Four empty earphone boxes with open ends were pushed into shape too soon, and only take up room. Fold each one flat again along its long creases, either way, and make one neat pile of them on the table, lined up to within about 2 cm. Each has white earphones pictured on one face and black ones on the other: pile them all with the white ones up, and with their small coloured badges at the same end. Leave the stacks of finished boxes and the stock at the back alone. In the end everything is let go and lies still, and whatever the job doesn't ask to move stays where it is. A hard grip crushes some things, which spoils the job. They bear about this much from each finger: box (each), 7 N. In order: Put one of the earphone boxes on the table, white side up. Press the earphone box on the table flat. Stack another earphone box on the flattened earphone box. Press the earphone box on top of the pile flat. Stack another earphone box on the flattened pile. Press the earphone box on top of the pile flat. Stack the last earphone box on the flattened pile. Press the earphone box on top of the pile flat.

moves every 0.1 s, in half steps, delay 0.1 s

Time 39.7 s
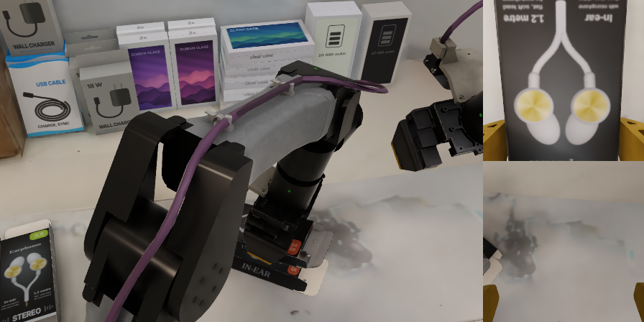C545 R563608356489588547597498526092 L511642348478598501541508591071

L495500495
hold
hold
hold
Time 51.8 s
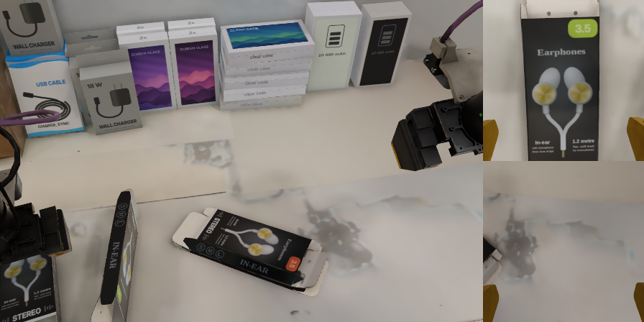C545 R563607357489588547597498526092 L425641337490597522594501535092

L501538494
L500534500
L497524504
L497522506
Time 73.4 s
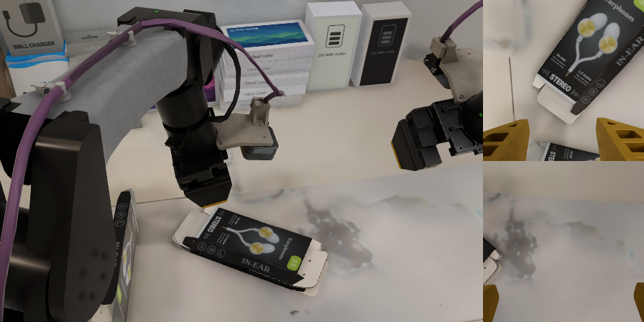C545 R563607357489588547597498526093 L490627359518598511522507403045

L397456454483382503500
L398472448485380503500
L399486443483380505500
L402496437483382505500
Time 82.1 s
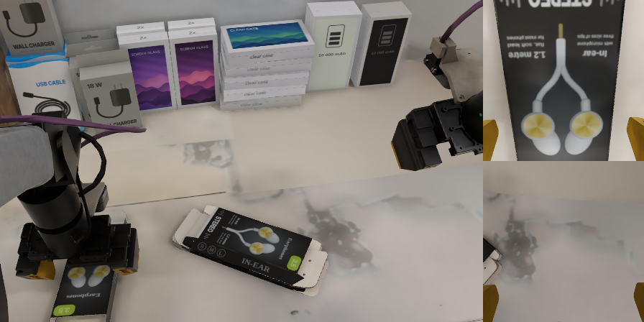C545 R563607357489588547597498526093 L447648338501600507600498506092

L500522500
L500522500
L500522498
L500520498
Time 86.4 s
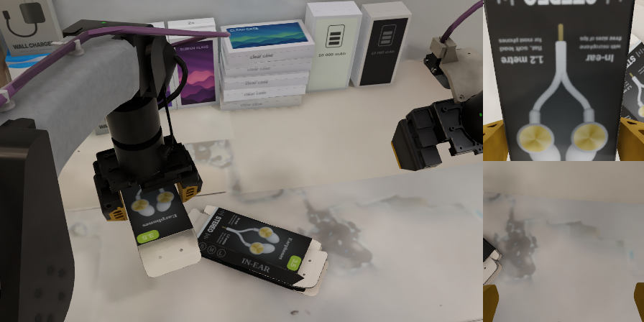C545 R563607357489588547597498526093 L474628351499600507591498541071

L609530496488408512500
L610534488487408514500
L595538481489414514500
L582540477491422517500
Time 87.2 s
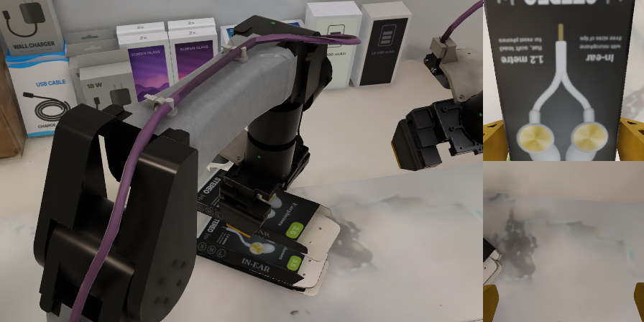C545 R563607357489588547597498526093 L508630350492600502551502586071

L488580500492482511500
L491566506495486507500
L493554507497490507500
L491552504495492507500
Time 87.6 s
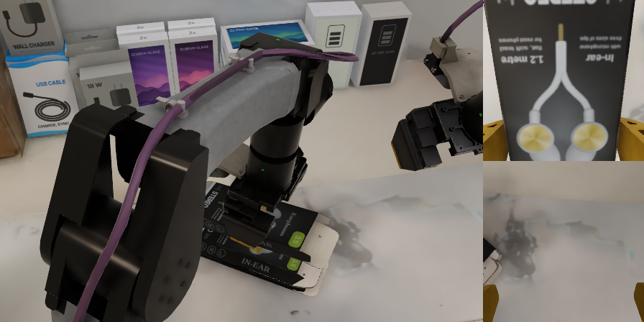C545 R563607357489588547597498526093 L507635349490600501545504589071

L489550502495492507500
L490550500495492507500
L492542499495494507500
L496526501497496506500
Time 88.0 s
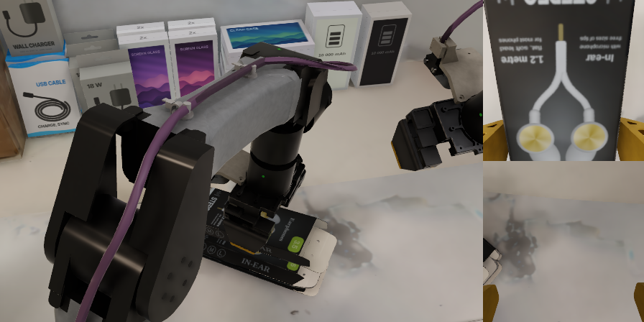C545 R563607357489588547597498526093 L507638349489599500544505590071

L497508504
hold
hold
hold
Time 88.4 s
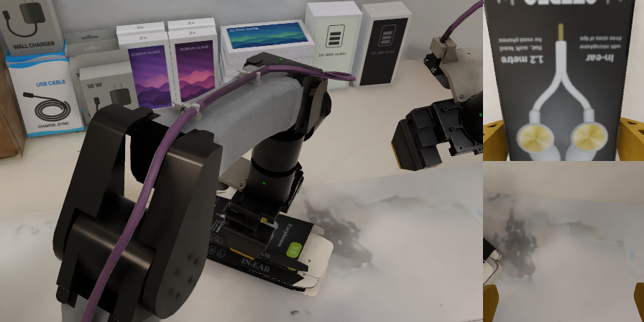C545 R563607357489588547597498526093 L507641349487599498542507590071

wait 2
L500504498
L500510498
L500516498
L501520496
L501522496
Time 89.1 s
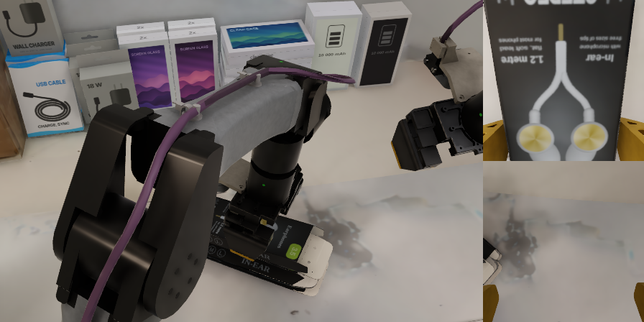C545 R563607357489588547597498526093 L506643349487599498542508590071

L502520498
L502520498
L502520500
L500518498
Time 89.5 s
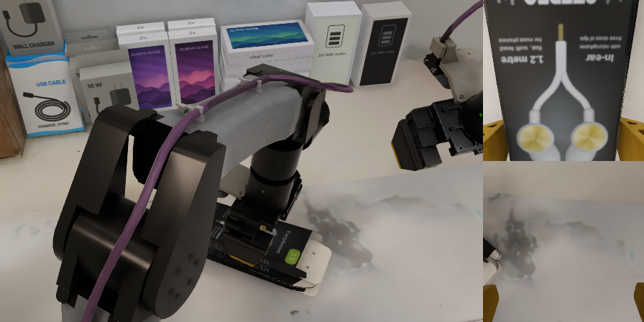C545 R563607357489588547597498526093 L506645349487599498542508590071

L500512498
L502508498
L502506498
L500506500
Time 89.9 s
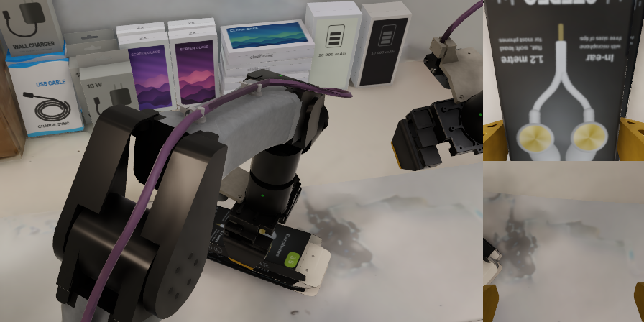C545 R563607357489588547597498526093 L506647348487599498542508590071

L500506500
L500504500
hold
hold
hold
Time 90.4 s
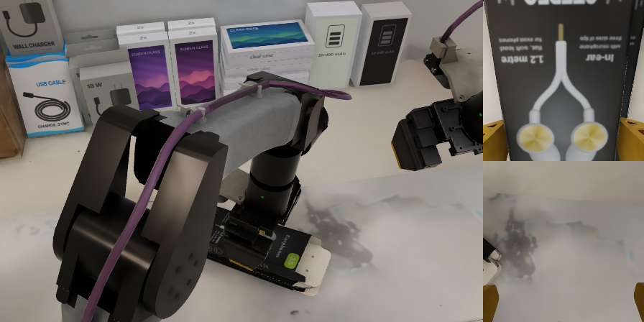C545 R563607357489588547597498526093 L506647348487599498542508590071

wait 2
L502500500500500498518
L502500500500500498518
L500500498500500500510
hold
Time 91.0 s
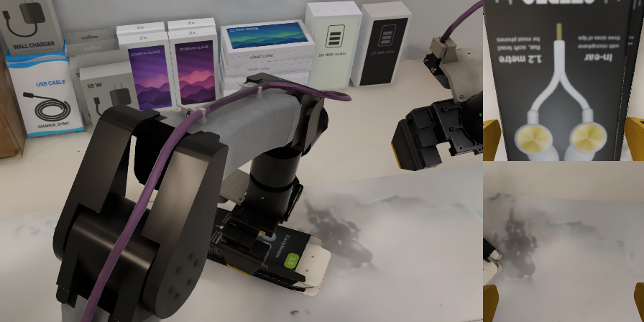C545 R563607357489588547597498526093 L506648349487599498542507590088

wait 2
L500478500
L500460502
L499448506500500498500
L499442506503500496500
L500452510513500484500
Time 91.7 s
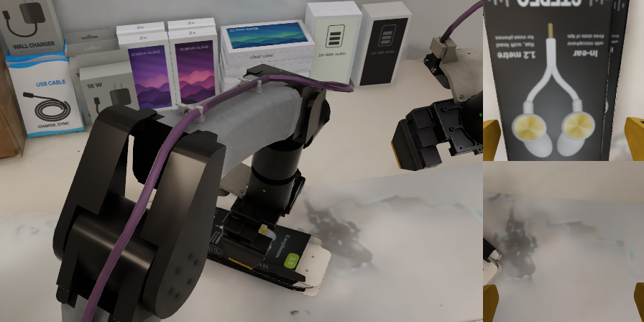C545 R563607357489588547597498526093 L507644350488599500542505591088

L501456518526500472500
L502452523530500469460
L511446537535502466460
L521462539529506473462
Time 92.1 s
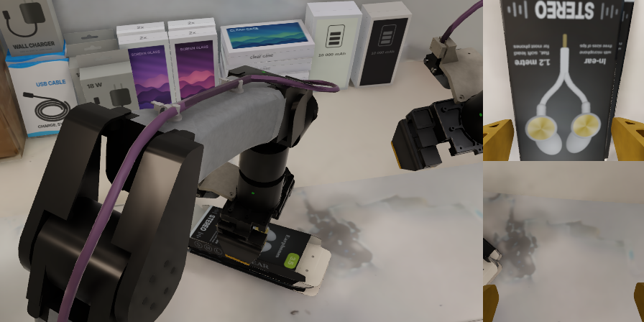C545 R563607357489588547597498526093 L505642350494600506540497592059

L522486526520508481481
L519502518513508486490
L516508513510506490500
L514504511510506490500
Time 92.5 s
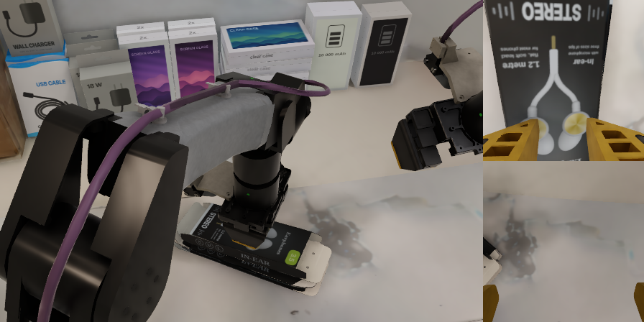C545 R563607357489588547597498526093 L506644352499599512539489591031

L514500513510506490500
L512494510510506492500
L512494510507506493500
L512494510507506493500
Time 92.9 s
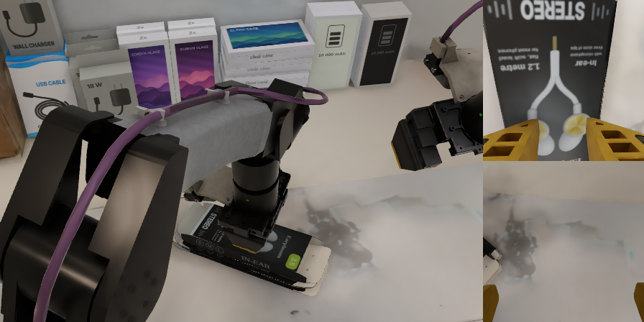C545 R563607357489588547597498526093 L506645351501599513539487591030

L512494510505506493500
L512494510505506493500
L512494510505506493500
L512494510505506493500
L512494510507506493500
L510494510507506493500
L510494510507506493500
L510494510505506495500
L510494510505506495500
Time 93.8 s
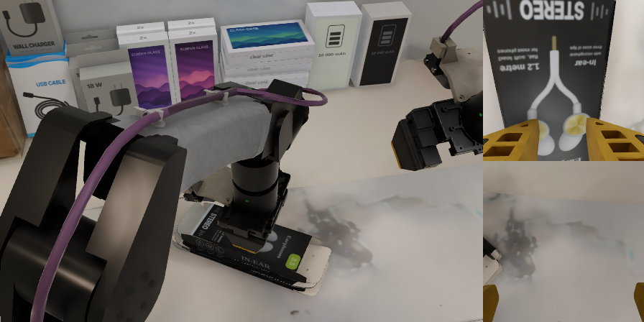C545 R563607357489588547597498526093 L506645351501599514539486591030

L510494510505506495500
L508500510505504495500
L507506507505504495500
L512510514505504495500
L514514523505504495500
L514514523503504494500
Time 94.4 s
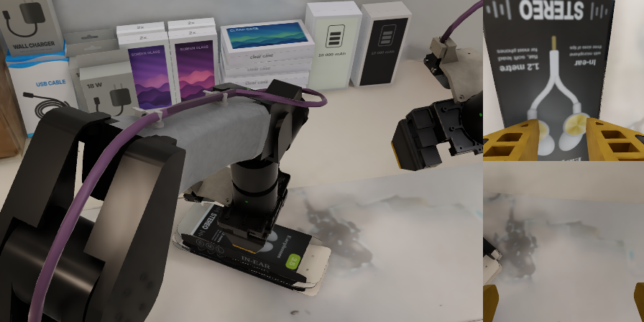C545 R563607357489588547597498526093 L506645352501599515540486591030

L516522525503504494500
L517526528503504496500
L519530528503504496500
L516536523
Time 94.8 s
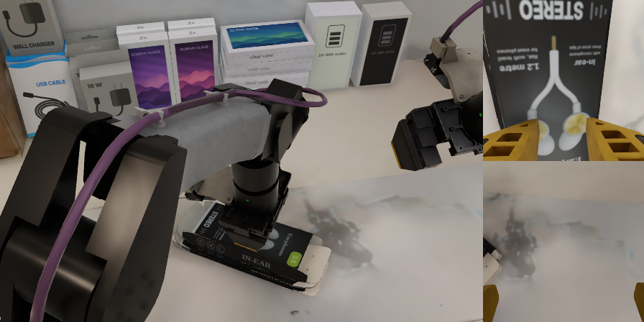C545 R563607357489588547597498526093 L507646353502599517539484590030

L512538512
L509528506
L506526501
L504528499
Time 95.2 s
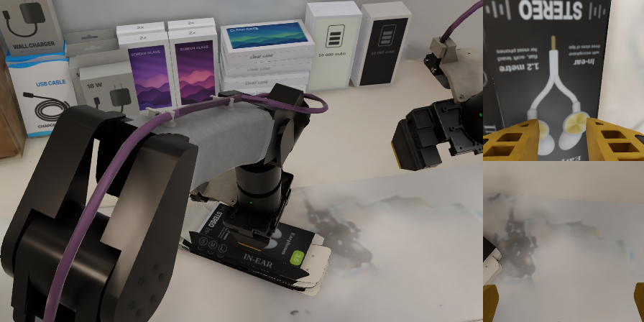C545 R563607357489588547597498526093 L508649355503598518539482590030

L504530499
L504530499496504499500
L504530499
L504530499496504499500
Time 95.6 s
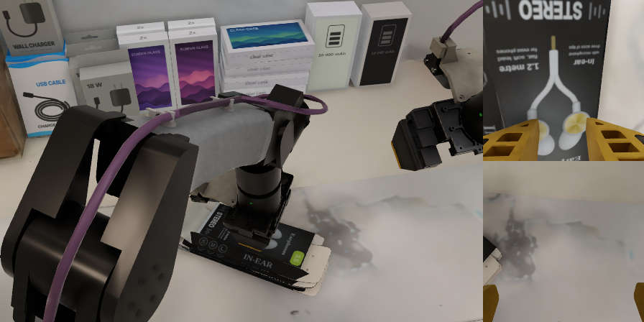C545 R563607357489588547597498526093 L508649355503598518539482590030

L504528499496504499500
L504528499496504499500
L500500500500500500500
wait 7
L502484500
L504464503
L501420504
L499378506
L475366505502508498540
L446374496502514500540
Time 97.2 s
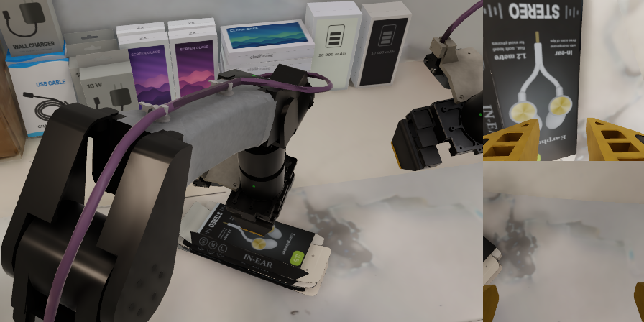C545 R563607357489588547597498526093 L509640358504598520539480590040

L398384489503524505540
L371382492507532507523
L357374490515542509513
L357372482519550510500
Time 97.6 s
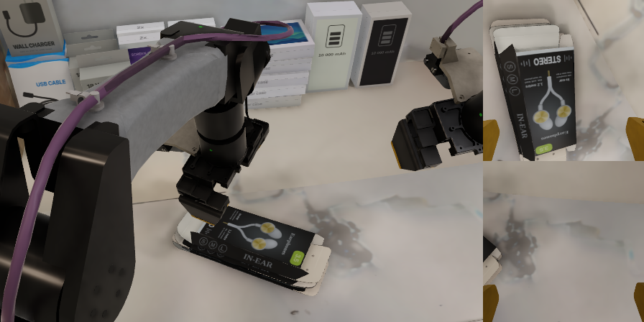C545 R563607357489588547597498526093 L493626360503598522545479587091

L363376468520554512500
L372388456517556515500
L397410450513552517500
L422432449509548516500
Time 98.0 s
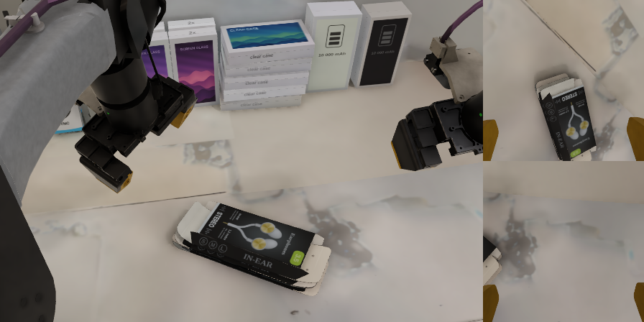C545 R563607357489588547597498526093 L468609358501595532560474575092

L459454460504538511500
L482470468501528506500
L496480477502520502500
L501480484502514498500
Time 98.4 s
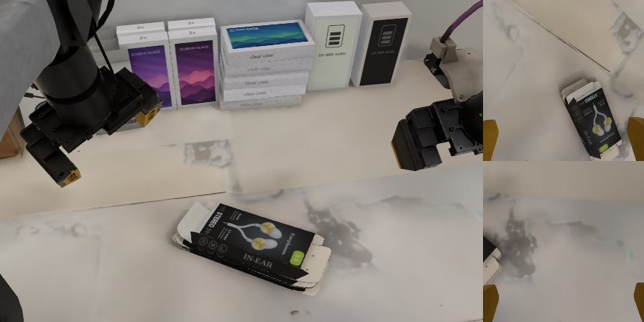C545 R563607357489588547597498526093 L460604354500594533571477566092

L503478486502510498500
L503476486505508497500
L502476488505506497500
L502476488505506497500
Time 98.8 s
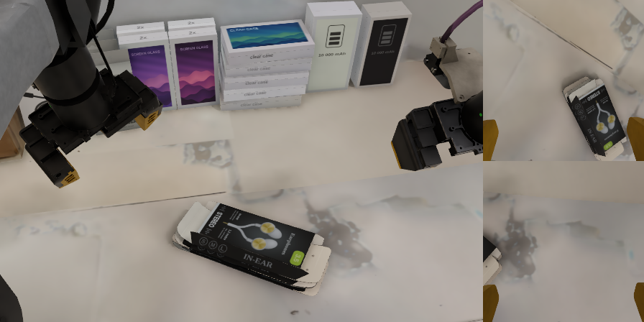C545 R563607357489588547597498526093 L460604354501594533574477563092

L502478490504504499500
L501484492
L500490498
L502494502
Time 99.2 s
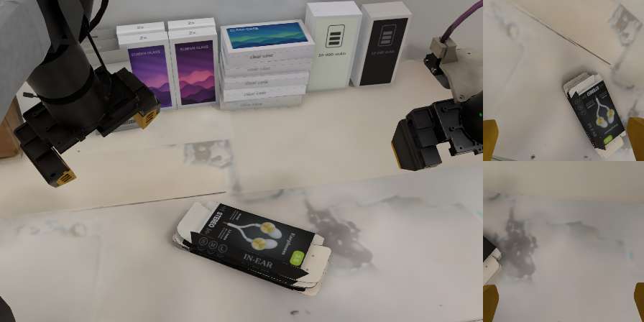C545 R563607357489588547597498526093 L460602352502594534575476562092

L501496504
L499496504
L499496504
L499496504
L499496504
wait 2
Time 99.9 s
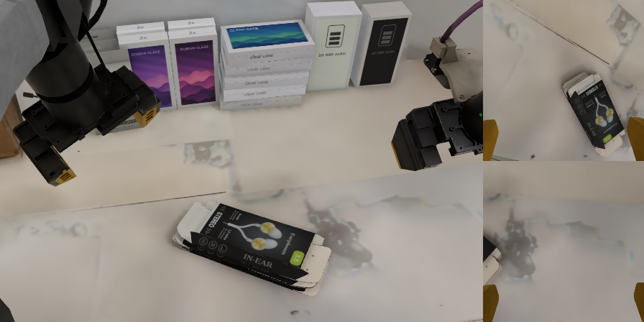C545 R563607357489588547597498526093 L460601352502594534575476561092

hold
hold
hold
hold
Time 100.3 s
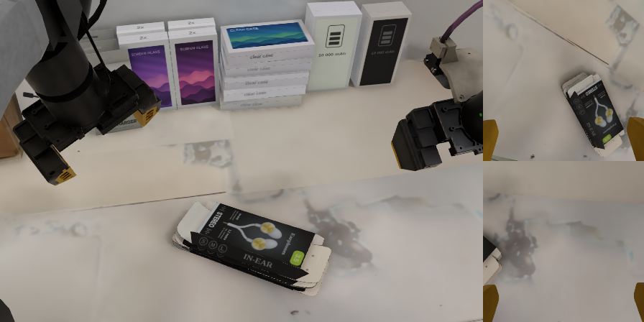C545 R563607357489588547597498526093 L460601352502594534575476561092

hold
hold
hold
hold
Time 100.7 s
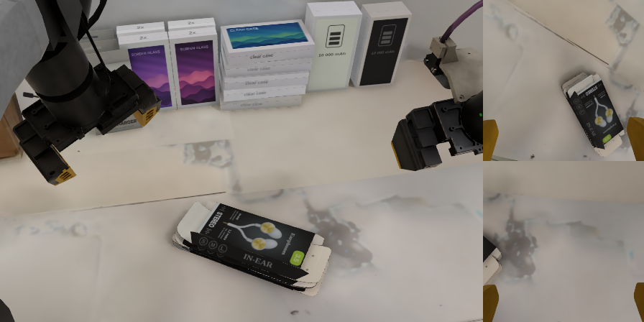C545 R563607357489588547597498526093 L460601352502594534575476561092

hold
hold
hold
hold
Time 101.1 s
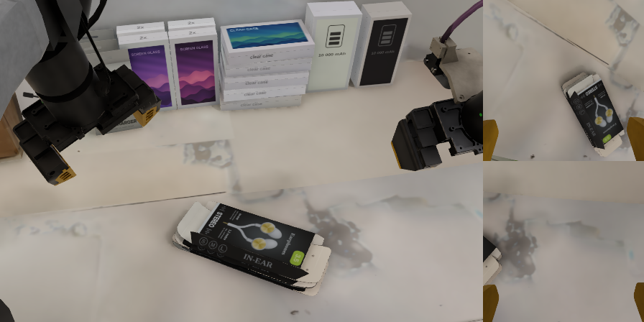C545 R563607357489588547597498526093 L460601352502594534575476561092

done
